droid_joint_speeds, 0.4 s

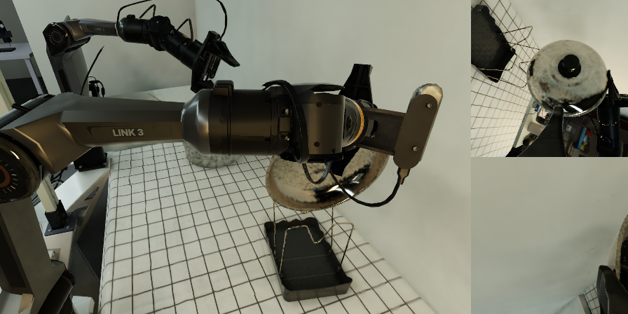R joints -18 102 -97 66 54 10, 505 -300 354, 79 51 -34, -25 -24 -94, 6. L joints -27 91 -84 -57 33 -37, 381 -16 353, 51 -79 -34, 33 -19 92, 69. Camera 200 -592 534, 28 79 -54, 94 -33 0

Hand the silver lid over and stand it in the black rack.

[-0.09, 0.10, 0.29, 0.26, -0.01, -0.44, 1.00, 0.00, 0.00, 0.00, 0.00, 0.00, 0.00, 0.30]
